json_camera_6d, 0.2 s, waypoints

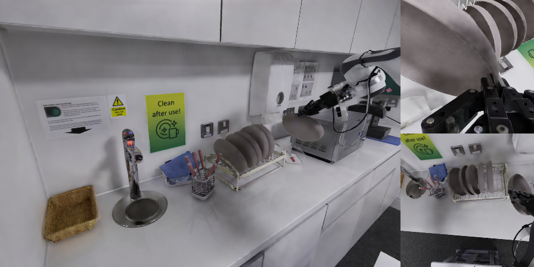R 496 -90 965, -76 48 44, -61 -28 -74, 7. Camera 555, 0 -94 -33
{"arm": {"position": [0.496, -0.090, 0.965], "rotation": [0.235, 0.832, -0.502, -0.606, -0.279, -0.745], "gripper": 0.007}}

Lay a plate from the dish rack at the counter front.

{"arm": {"position": [0.546, -0.003, 0.947], "rotation": [0.435, 0.839, -0.328, -0.667, 0.055, -0.743], "gripper": 0.000}}
